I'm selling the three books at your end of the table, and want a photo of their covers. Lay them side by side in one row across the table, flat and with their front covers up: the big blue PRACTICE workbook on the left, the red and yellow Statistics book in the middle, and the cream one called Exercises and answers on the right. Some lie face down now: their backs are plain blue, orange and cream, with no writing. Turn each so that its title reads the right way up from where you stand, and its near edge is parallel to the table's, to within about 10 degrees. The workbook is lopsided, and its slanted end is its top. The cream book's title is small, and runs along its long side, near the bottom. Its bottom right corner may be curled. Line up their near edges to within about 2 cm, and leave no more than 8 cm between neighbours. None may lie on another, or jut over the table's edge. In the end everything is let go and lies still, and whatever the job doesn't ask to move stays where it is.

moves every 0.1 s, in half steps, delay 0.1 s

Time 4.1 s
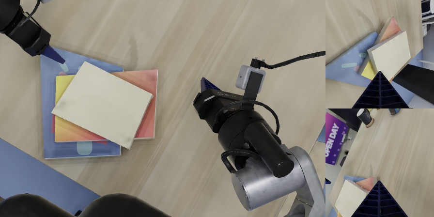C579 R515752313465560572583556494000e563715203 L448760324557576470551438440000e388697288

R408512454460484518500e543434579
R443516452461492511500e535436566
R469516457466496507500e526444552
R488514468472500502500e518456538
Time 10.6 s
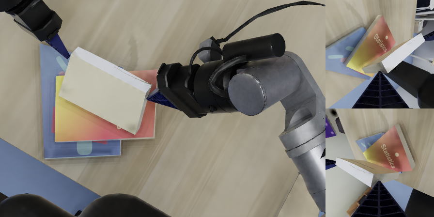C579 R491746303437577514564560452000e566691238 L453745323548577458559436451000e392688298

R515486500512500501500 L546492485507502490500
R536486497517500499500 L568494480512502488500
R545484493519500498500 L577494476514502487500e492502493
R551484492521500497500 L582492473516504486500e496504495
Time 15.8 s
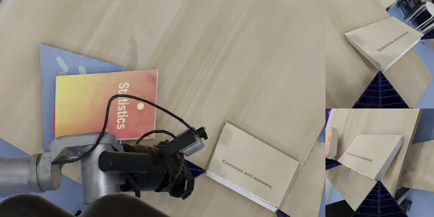C579 R559779248462569562583555489000e575688155 L521780268572570502539463416000e407724260

R482542504492498510500 L516530486487500500500
R484528508496500506500 L518516496492500497500
R485516507 L517504499
R496508502 L510498502
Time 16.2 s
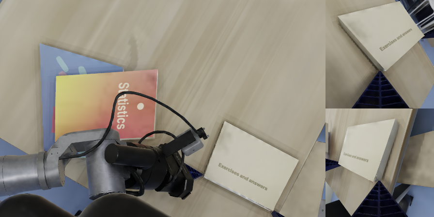C579 R559787247460571558581557486000e574694159 L520788267569572498541459419000e409725260

R505504497 L503496505
R514490496 L496484511
R520480495 L487478515
R521458493 L487456515
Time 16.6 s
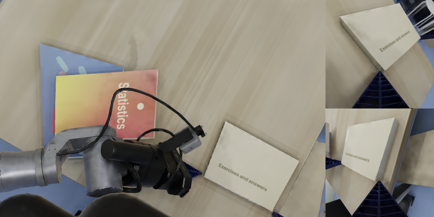C579 R560787246459570558580559486000e574693159 L520787268571570497539457419000e407724262

R516438492 L490436511
R514434496 L493430508
R511442495 L491436509
R505468497 L494464507
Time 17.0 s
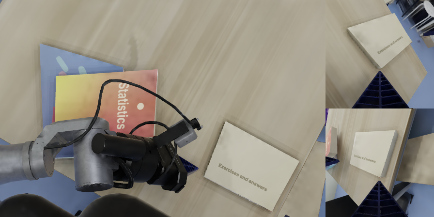C579 R563775245459570558580558486000e577686156 L517776270571570497539457419000e404722264

R504490500 L500486504
R500498500
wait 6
R488478508500498500500 L493490510496498502500
R474456516499496498500 L486482517495498504500
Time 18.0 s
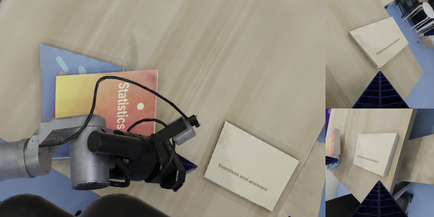C579 R563772245459570558580559486000e578682155 L516773270571570497540456419000e403721266

R466442522 L484476527495496504500
R462440522499496498500 L481476526493496503500
R463446519498494496500 L481478526494496505500
R458450524500494496500 L480484529492496506500
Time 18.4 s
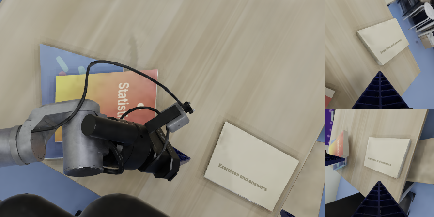C579 R557761249459571556581557487000e582674156 L512769275568573495543454423000e401719270

R453452526498494496500 L479486532492494506500
R449454523498492496500 L475492538493494508500
R448458526500492496500 L474494534490494507500
R442462527498494496500 L470496540490494507500
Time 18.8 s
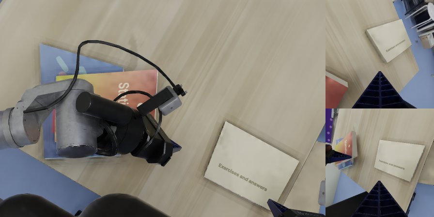C579 R548752254459573554583555489000e586667161 L507766281565575492548451428000e399716275

R442462527498492496500 L470498540491494509500
R440466528500492496500 L471498542491494509500
R436472529498492496500 L469498543489492509500
R436474527499492498500 L467500544489492509500
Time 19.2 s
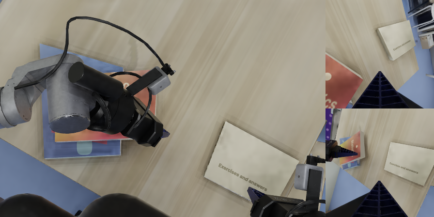C579 R537745259460576551585552490000e588670167 L501765288561578488554448434000e398712280

R436478529500492496500 L467498544489492509500e498490514
R433486526498492496500 L466500546489492509500e500490515
R431486527498492496500 L470500545488492508500
R432494525498492496500 L465502544489494509500
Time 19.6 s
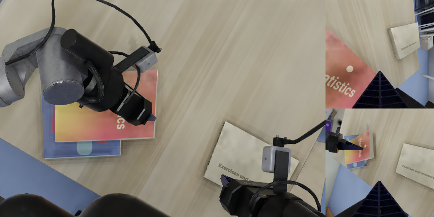C579 R524741265460578548587549493000e588682179 L494765296556581484561446442000e397709283

R429500524500492496500 L464502545487492510500
R433504522498494496500 L466500546489492509500
R430510521498492496500 L467502544489492509500
R433516522497492495500 L467502544489492509500
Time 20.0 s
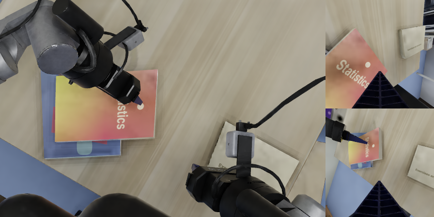C579 R511741270460579546588547496000e584693195 L487765304552583479568446451000e397706288

R434518519496494495500 L467502544488494508500
R436524518497494495500 L469500543488494508500
R435530517497494495500 L469502543489492509500
R438530513497494497500 L470500540489492509500
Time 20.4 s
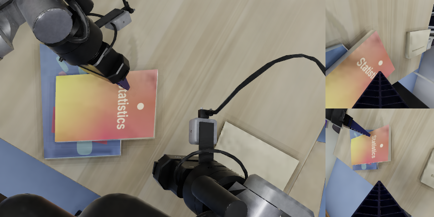C579 R498745275461581543590544499000e576702210 L480766312547584474573446459000e399703292

R440534514497494497500 L471500538488494508500
R442540513497494495500 L471500538490494507500
R443540511497494495500 L473502537491492509500
R447542509497494495500 L474502534490494507500
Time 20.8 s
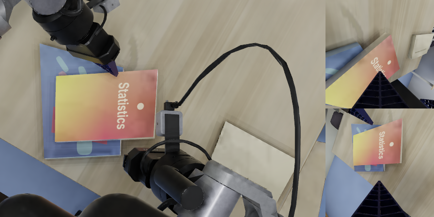C579 R485752278461583541591542502000e566707219 L474766320544585470578448466000e402700296

R453542508498496496500 L478502528492496506500
R461536507497496497500 L481502522492496506500
R469528505 L486502517494496505500
R480516505 L493502510
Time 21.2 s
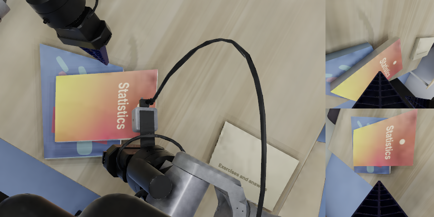C579 R476759280462584538592540504000e558710224 L469765326541585466582450472000e406698300

R483516501 L496502506496500502500
R484516503499498498500 L494502507
R483516501 L494502507496498502500
R486512502 L495502504
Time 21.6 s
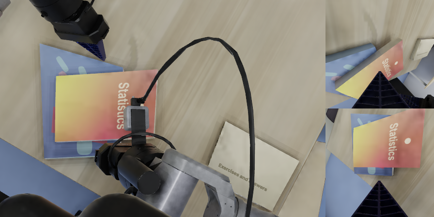C579 R473762280462585537592539504000e555711226 L468766328540585465583450474000e407696301

R487510501 L497502503e502486508
R489510501 L499502503498500501500e502486510
R489510501499498498500e495494513 L492504506
R489510501e496492515 L495502504498500501500
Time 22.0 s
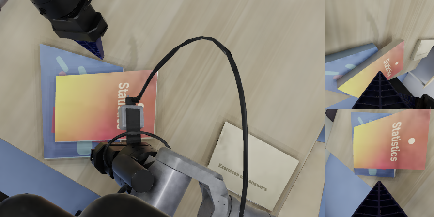C579 R471764281463585537592539504000e553712226 L467766328540584464583450476000e408695303

R492506502 L497502503
R495504498
hold
hold
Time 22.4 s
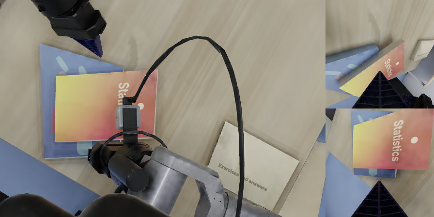C579 R470765281463585537592538505000e553711228 L466766329539584464584451476000e409694303

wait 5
R499514503 L500516496
R498530505 L499530494
R498546505501498497500 L498548490
R498554505 L497558488
R499554503 L497556488496500502500
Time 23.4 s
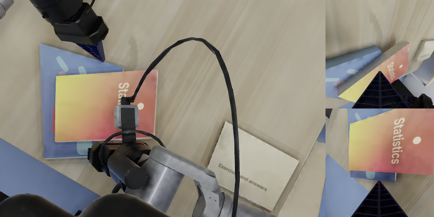C579 R469772283463585538592538506000e552712227 L467773328540584464583450475000e410697302

R501548502 L497548493
R500528500e500498504 L498526501
R500520500e502494508 L497518499
R502520504 L499520498
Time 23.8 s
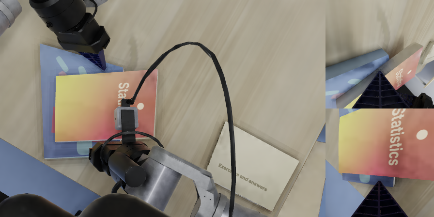C579 R468779283463585537592538506000e550713227 L467780326539584462583450476000e414700301

R504518509 L499518489
R501510517 L499510483
R500502513 L498504490
R501498513 L497502493
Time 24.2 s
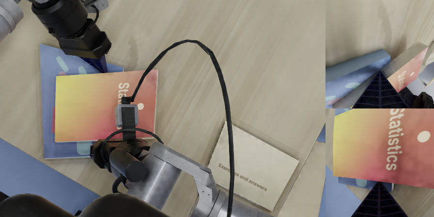C579 R469782285463585537593537506000e550713228 L467783324539584462583450476000e413701300

R502494514 L498502490
R504494518 L499502487
R503492521 L498502486
R505490524e506484517 L498502481
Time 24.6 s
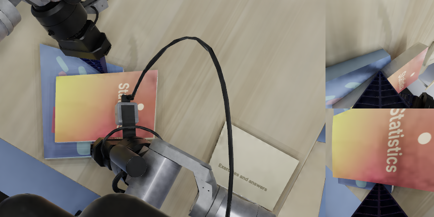C579 R469783285463586535593537506000e549712229 L467783324539584464584451476000e411701299

R507488530e507482521 L499502478
R508488532506502499500 L498502477
R507488530507502501500 L498502477
R506488528507502501500 L497504475494502501500
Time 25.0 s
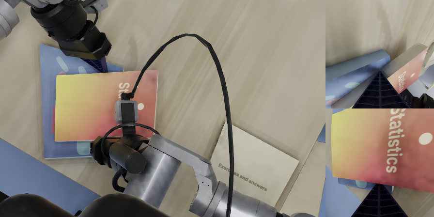C579 R469783285463587534593537505000e550710231 L467783324540585466584451476000e410701299

R506488528507502501500 L497504475494502501500
R508488527506502499500 L497504475494502501500
R508488527506502499500 L497504475494502501500
R508488527509502500500 L497504475494502501500
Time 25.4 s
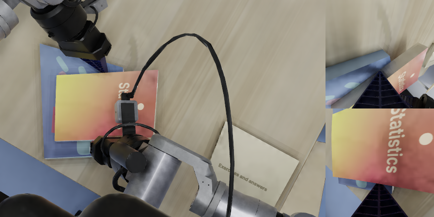C579 R469783285463587534593538505000e550710231 L467783324540585466584451476000e410701298

R506488528509502500500 L495504476494502501500
R506488528507502501500 L495502476492504502500
R506488528506502499500 L497502475492504502500
R508488527506504499500 L499502474494504501500
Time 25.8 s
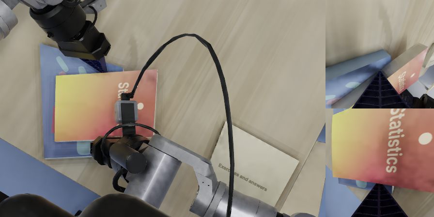C579 R469783285463586534593537506000e550710231 L467783324540585466584451476000e409701298

R508488527507504501500 L499504474494502501500
R506488528507502501500 L499504474494502501500
R506478528507502501500 L497494475492502502500
R506468528507502501500 L497484475492504502500
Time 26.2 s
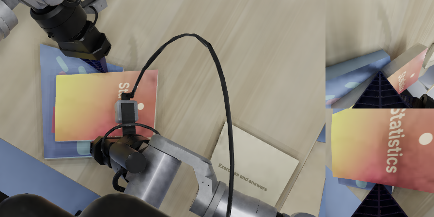C579 R469783285463587534593537506000e550710231 L467783324540585467584451476000e409701298

R506450528507502501500 L497466475494504501500
R507440530508504498500 L500452476493504499500
R505440531509504500500 L498454477493504499500
R504446529507502501500 L498462477494502501500
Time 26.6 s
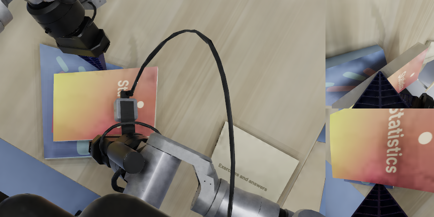C579 R469776285464587534593537505000e551708233 L467775324540585466584451476000e406699299

R506464528507502501500e509480516 L499480474494502501500
R506478528507502501500e508486512 L498494477493504499500
R506486528507502501500 L497502475493504499500
R506486528507502501500 L499502474494504501500
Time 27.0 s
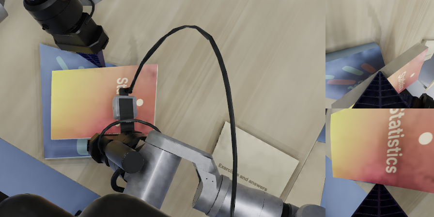C579 R469772285463587533593537506000e552706235 L467771324540585467584451476000e404698299

R506486528507504501500 L499500474494504501500
R507486530509504500500 L498502477494502501500
R507486530509502500500 L498502477492502502500
R506488528509502500500 L497502475492504502500
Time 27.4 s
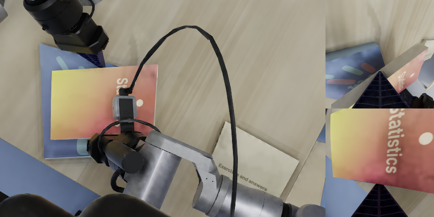C579 R469772285463587533593537506000e552706235 L467771324540585467584451476000e404698299

R506488528507502501500 L497502475491504500500
R506488528507504501500 L499504474493504499500
R508488527507504501500 L501502473494504501500
R508488527507502501500 L501502473494504501500
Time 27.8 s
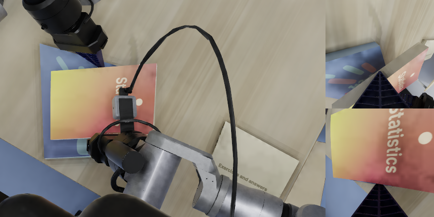C579 R469772285463587534593537506000e552706235 L467771324540585466584451476000e404698299

R526486528508492498500 L508502474494494501500
R542486529507484497500 L514502474491484500500
R562484533508476494500 L521502475493476499500
R569482536511472495500 L527502477496470500500
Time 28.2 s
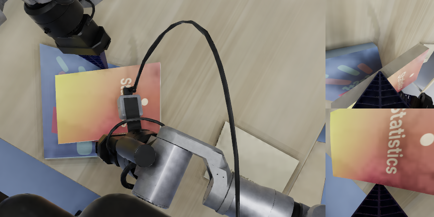C579 R474772285462588529592535516000e557703235 L469771323543585469586451485000e402699297

R577482537511470495500 L530500473496468500500
R572482537509468496500 L532498470495468498500
R569480539510468498500 L536498468497468497500
R567480540512468497500 L538496467497468497500
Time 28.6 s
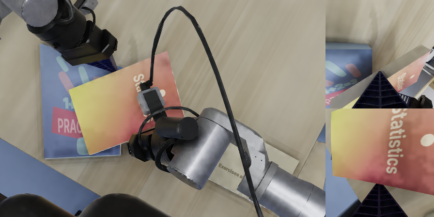C579 R489772286459589520587530540000e566695235 L475772322549585482587451508000e396701292

R563482541512468497500 L539496465497468497500
R559482541513468499500 L543496465497468497500
R560482539511468499500 L549494462496468495500
R557482538510468498500 L551492461497470493500
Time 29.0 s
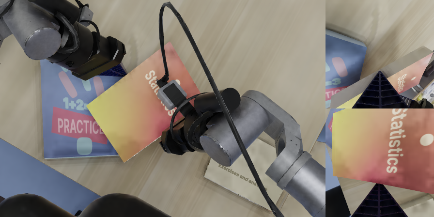C579 R504772289459590513574525562000e570689235 L480772320552585496582452531000e393704286

R553482539511470499500 L550494460497470495500
R548482537511470499500 L551492459496470495500e516540462
R544486535509472500500 L554492460497474493500e522542461
R536488534510472502500 L554492464497474493500
